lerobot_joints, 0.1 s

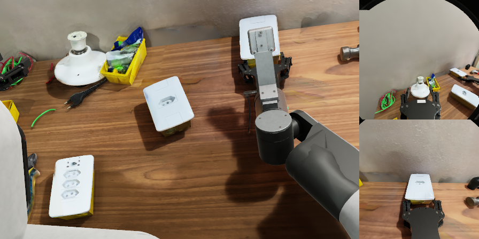R joints 28 38 -55 -91 55 6 -35, 595 -151 19, 93 11 -34, 12 -99 0, 68. L joints 7 13 -30 -126 -7 46 -43, 465 319 195, 93 -26 -26, -27 -96 1, 70. Camera -3 -202 704, 53 26 -81, 14 -97 -22
{"right_j1.pos": 27.8, "right_j2.pos": 38.1, "right_j3.pos": -55.2, "right_j4.pos": -90.5, "right_j5.pos": 55.1, "right_j6.pos": 6.2, "right_j7.pos": -35.3, "right_grip.pos": 97, "left_j1.pos": 7.4, "left_j2.pos": 12.6, "left_j3.pos": -30.4, "left_j4.pos": -126.4, "left_j5.pos": -6.9, "left_j6.pos": 46.3, "left_j7.pos": -42.9, "left_grip.pos": 100}

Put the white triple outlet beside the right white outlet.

{"right_j1.pos": 27.6, "right_j2.pos": 38.1, "right_j3.pos": -55.3, "right_j4.pos": -90.5, "right_j5.pos": 55.1, "right_j6.pos": 6.2, "right_j7.pos": -35.3, "right_grip.pos": 100, "left_j1.pos": 7.4, "left_j2.pos": 12.6, "left_j3.pos": -30.4, "left_j4.pos": -126.4, "left_j5.pos": -6.9, "left_j6.pos": 46.3, "left_j7.pos": -42.9, "left_grip.pos": 100}
